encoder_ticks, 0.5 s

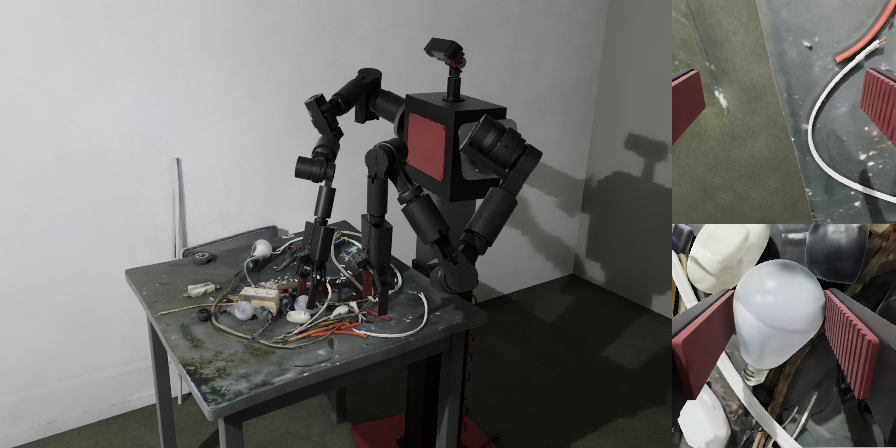R joints -4 110 34 -23 53 68 53, 462 187 31, 28 19 -94, 23 -97 -13, 51. L joints 50 72 -95 -113 -49 142 -49, 372 453 132, -1 -3 -100, -3 -100 3, 86. Camera 939 1739 850, -32 -88 -34, -94 34 0
2006,3299,2436,1788,2656,2821,2652,51,2622,2872,964,763,1490,3659,1487,86

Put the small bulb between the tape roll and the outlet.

2021,3279,2435,1751,2667,2853,2665,45,2622,2872,964,763,1490,3659,1487,86
